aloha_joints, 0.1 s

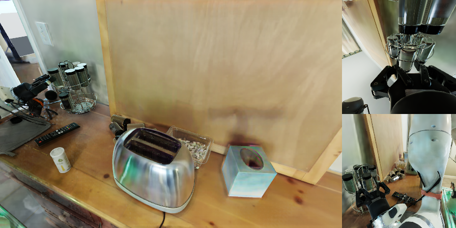R joints 24 39 35 -125 -111 50 149, 502 258 204, 72 -54 43, 60 80 -1, 55. Camera 81 -555 536, 74 34 -57, 45 -89 5
[0.415, 0.675, 0.613, -2.177, -1.942, 0.867, 2.609, 0.63]

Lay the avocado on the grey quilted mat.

[0.414, 0.664, 0.615, -2.179, -1.941, 0.865, 2.607, 0.63]
